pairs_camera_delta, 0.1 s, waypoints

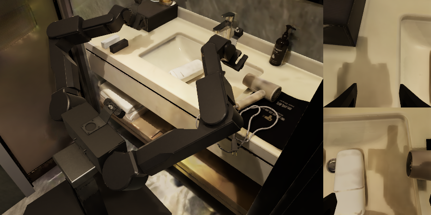R 283 -189 1073, 46 19 87, 71 50 -49, 99. L -101 -412 1302, 47 2 88, 79 44 -43, 46. Base. Camera 760, 0 -70 -71

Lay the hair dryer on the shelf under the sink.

R: position x=+0 y=+0 z=+1 rotation rx=-0.2 ry=-0.4 rz=+0.5 grip=+1 | L: position x=+0 y=+0 z=+0 rotation rx=-0.3 ry=+0.0 rz=-0.2 grip=+1 | base forward=+2 left=+5 turn_left=-1.2
